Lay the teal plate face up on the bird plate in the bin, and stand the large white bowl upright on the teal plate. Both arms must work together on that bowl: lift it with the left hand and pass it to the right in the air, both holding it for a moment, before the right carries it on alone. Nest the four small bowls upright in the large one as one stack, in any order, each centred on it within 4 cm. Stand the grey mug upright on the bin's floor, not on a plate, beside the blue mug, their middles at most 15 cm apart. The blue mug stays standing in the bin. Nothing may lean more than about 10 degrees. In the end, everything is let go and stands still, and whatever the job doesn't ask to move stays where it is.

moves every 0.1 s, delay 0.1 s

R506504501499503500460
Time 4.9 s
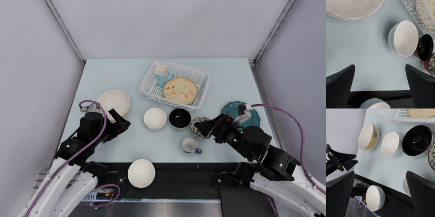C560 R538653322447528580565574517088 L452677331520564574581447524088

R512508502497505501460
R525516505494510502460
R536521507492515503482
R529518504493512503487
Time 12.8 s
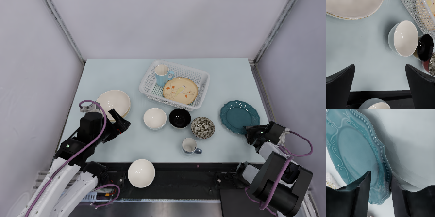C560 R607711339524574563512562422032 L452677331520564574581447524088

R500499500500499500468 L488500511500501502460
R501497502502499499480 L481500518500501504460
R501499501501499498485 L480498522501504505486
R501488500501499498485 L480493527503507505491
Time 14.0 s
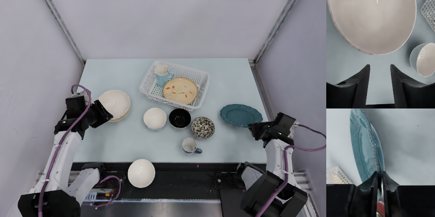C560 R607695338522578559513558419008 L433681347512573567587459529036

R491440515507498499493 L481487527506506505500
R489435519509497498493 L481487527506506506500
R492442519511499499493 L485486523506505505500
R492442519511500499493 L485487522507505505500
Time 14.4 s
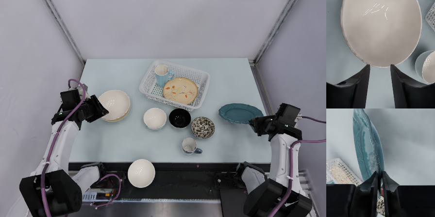C560 R603683339520580556517554418008 L427682353511574567589463527036

R491443519510500500493 L483488522506504505500
R488438520510499500493 L480488525506504505500
R491443521511500501493 L483489523506504504500
R491444522511501501493 L483489523506504505500
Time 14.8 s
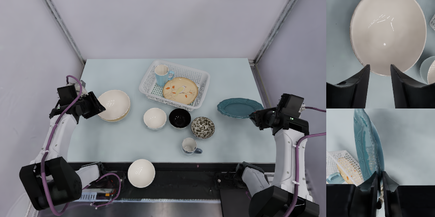C560 R599672341518580557522554419008 L422682357510574566590466525036

R489445521510501502493 L483489523506504505500
R486441522509500502493 L480489526505504505500
R488446521511500502493 L482489522505504505500
R485447523512501501493 L484490520505504504500
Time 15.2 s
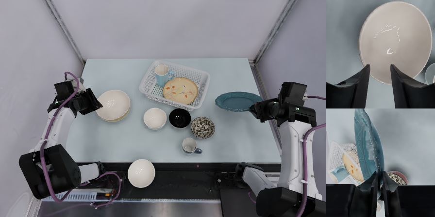C560 R595661344515580558525553419008 L418682362508575566592469524036

R481450524511501502493 L485490519506504504500
R475448527510500502493 L484490521506504504500
R480452526511501503493 L486490518505503504500
R478457528512502502493 L487490518505503504500
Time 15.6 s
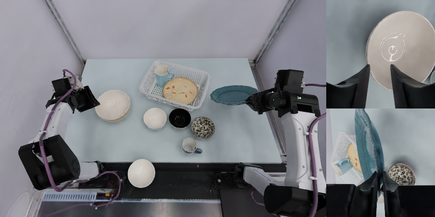C560 R588652348512581558530553420008 L413683366507575566593471522036

R474462529512502503493 L487489517505503504500
R468463533511501502493 L485490519505503504500
R474464531512502504493 L486491516505502504500
R473466533513504504493 L490491513505502503500
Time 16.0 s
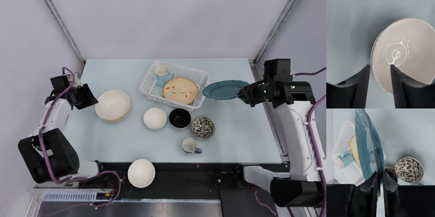C560 R579648353509582557535551422008 L411683369507575566594473521036

R473469534514505504493 L494489509505502502500
R467471537514504503493 L495488508505502502500
R470472535514503505493 L495489508505502501500
R470471537514504505493 L495489508505502501500
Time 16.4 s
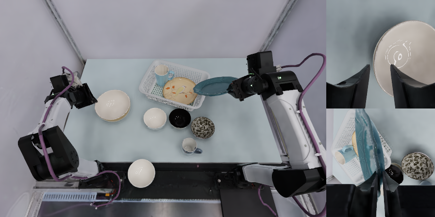C560 R569648358508582556539549422008 L410684370506575566594474520036

R471469539516505505493 L496490507504501501500
R465467543517504505493 L498494505503501501500
R469469538516504506493 L501498503
R468470539516504507493 L501500500
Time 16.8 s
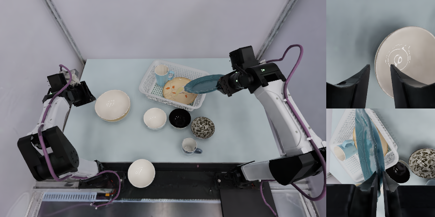C560 R559649363507583555542548423008 L408681372506572569595475519036

R467470542517505507493
R462470545518504507493 L501501499
R467470541518504508493
R469477540517504509493
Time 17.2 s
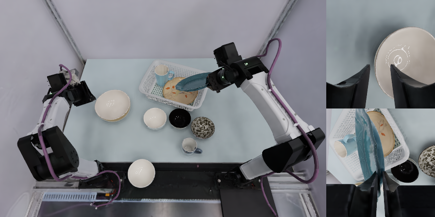C560 R549651369506584555545547424008 L408681372506572569595475518036

R474481537517505509493 L501502499
R475483537517505508493
R474484536517504508493
R480481532517505508493
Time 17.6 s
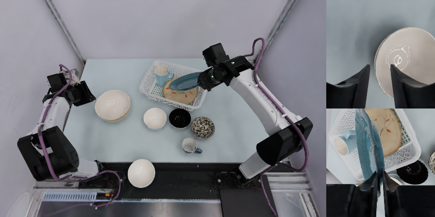C560 R542655373504583555546547425008 L408681372506572569595475518036

R487482528516506508493
R493484525516506508493
R496488522515507508493
R497490519514506507493
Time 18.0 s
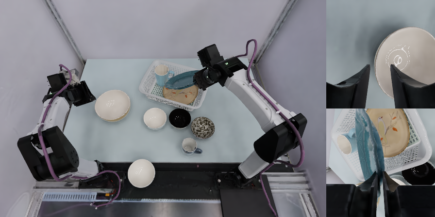C560 R539657376502582557547550427008 L408681372506572569595475518036

R497486518514506507493
R496480519515506508493
R496477520516506508493
R496477520516506508493
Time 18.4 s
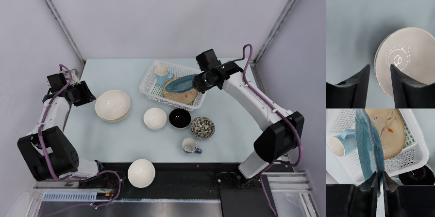C560 R539663376503583556547548426008 L408681372506572569595475518036

R497476519515506508493
R497473518515506508493
R497471518515506508493
R497470518515506508493
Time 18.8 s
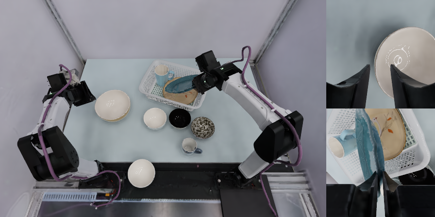C560 R539664376503583556547548426008 L408681372506572569595475518036

R497471517515506508493
R498471517515506508493
R498472516514505507493
R498472514513504506493
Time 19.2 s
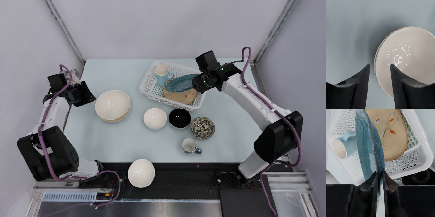C560 R539664377503581558544551426008 L408681372506572569595475518036

R497476513511503505493
R497483511508502504493
R496492508505500502493
R497498505
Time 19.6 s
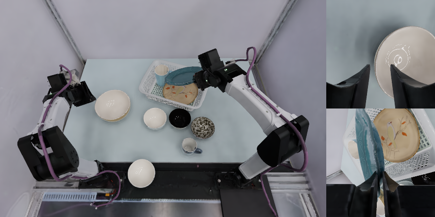C560 R539657380502575566539560430008 L408681372506572569595475518036

R498501502
R499502501
R499503500
R499503499
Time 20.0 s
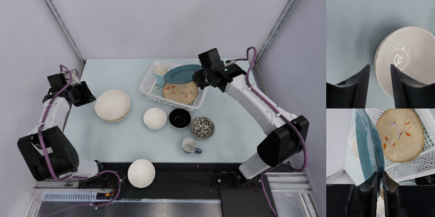C560 R538656381501574567539562431008 L408681372506572569595475518036

R499503499
R499503499
R499503499
R499503499
R499503500
R499503500
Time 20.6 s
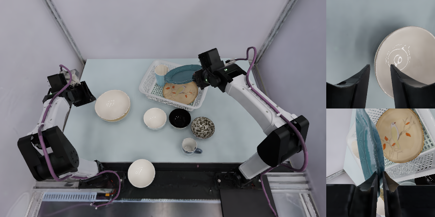C560 R538656381501574567539561432008 L408681372506572569595475518036

R500516500 L500506501
R501529500 L501513501
R502541500 L502518502
R503542499 L502521503
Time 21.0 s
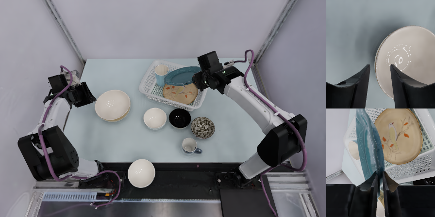C560 R538662381502575566540560431008 L408683371506572569595475518036

R501532503 L501519504
R498524508505500502493 L502516505
R496517512506500503493 L503515505
R495517514507500504493 L503514506
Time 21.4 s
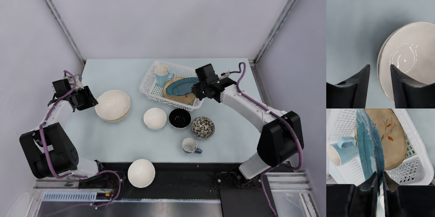C560 R539676379503577563542557429008 L409689371506573568595475519036

R496512512505500503493 L503510505
R496515512504500502493 L502510505
R496516511 L502509505
R497515510 L502509504
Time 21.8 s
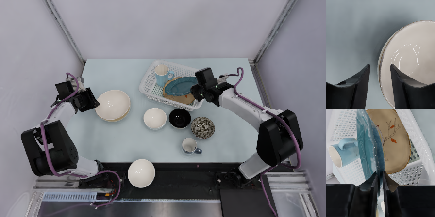C560 R538679381501574567541561432008 L409693372506573569595475519036

R497516509501501501493 L503511503
R497514508 L503509503
R497513509502501502493 L503509503
R498511507 L503507503
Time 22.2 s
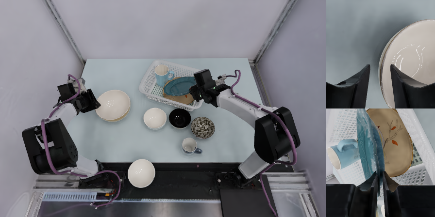C560 R537683383501573568540562433008 L409696372505572569595475519036

R498511507 L503507503
R497510508 L503508502
R497511509501501502493 L503509502
R497510507 L503508502
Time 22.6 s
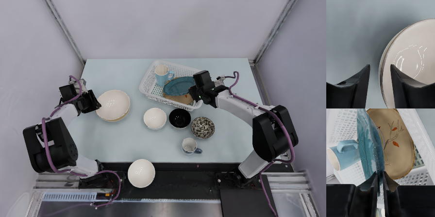C560 R537685384500572569540563434008 L410698372505572569595475519036

R498507506 L503505502
R499505504 L502502503
R499504503 L502501502
R500505503 L502501501
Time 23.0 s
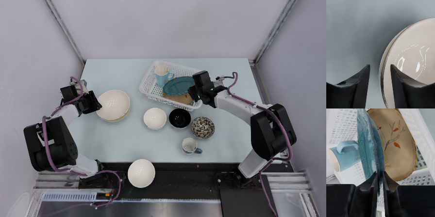C560 R536686385500571570540564434008 L410699372505572569595475519036

R500506502 L502502501
R500505502 L502502501
R500504501 L502502500
R500502500
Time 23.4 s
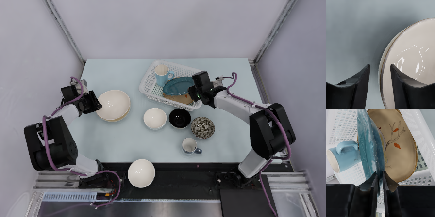C560 R536687386500571570539564434008 L410700372506572569595475519036

hold
hold
hold
hold
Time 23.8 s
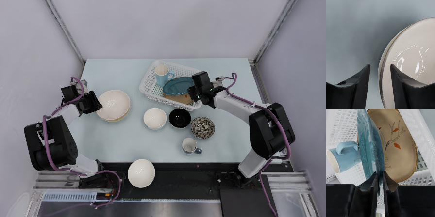C560 R536687386500571570538565434008 L411700372506572569595475519036

R500500500500499500515 L500499500500500500463
R500500500500499500515 L500499500500500501463
R500501500500499499514 L500499500500500501476
R501504496498499498500 L501497502501500499494
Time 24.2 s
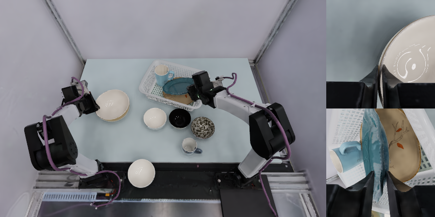C560 R535686387499570571537566435021 L410701372505573568595476519006

R501505495497499498500 L501497502501500499494
R502505496497499498500 L501497502501500499494
R503505496497499498500 L501497502
R502507494493499496500 L501497502
R501509492488499493500 L501497502
R502513489482500490500 L501497502
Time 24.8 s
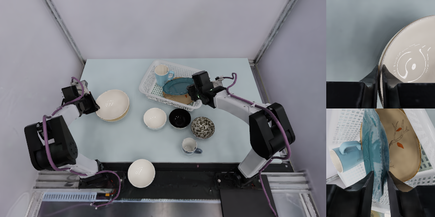C560 R535687386499571570538565434022 L410701372504573568595476519006

R502513490478500488500 L501497502
R504516489477500487500 L501497502
R506520487477500486500 L501497502
R507522484479500487500 L501489502
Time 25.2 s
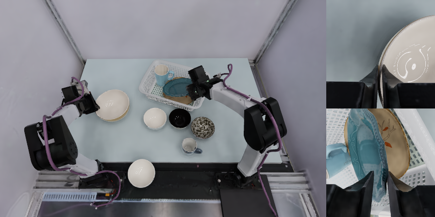C560 R536689385506582557543549424023 L410701372504573568595476519006

R508521483481500488500 L501480502
R508512483487500491500 L501466501
R509504482491500493500 L501452502
R509490482494500494500 L507436503505501500494
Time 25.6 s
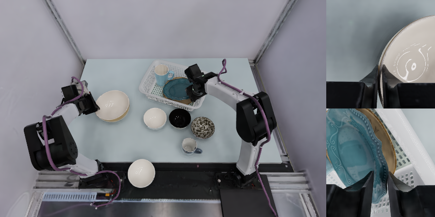C560 R537695383512589544546534418023 L410700370505577564595476521006

R509479483496500495500 L513423505509501501494
R508464485497500496500 L525418502511502501494
R506448489499500497500 L535421497510501499494
R504430488501497496500 L544429489508500498494
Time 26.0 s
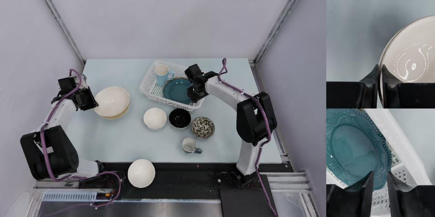C560 R538692381514590542546531417023 L415686368504577564596478520006

R506429479499494492500 L548435485507499498494
R505437470498488487500 L550439485507498498494
R503446464498483481500 L549439488508497498494
R505458462498481479500 L545443496509495498494
